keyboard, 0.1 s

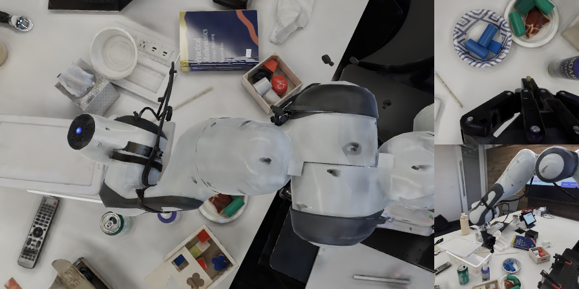R -142 1085 163, 32 95 -5, -14 0 -99, 5. Camera 1264, 0 98 20, 100 0 0

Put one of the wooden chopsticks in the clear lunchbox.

> a12 f5 w1 x5
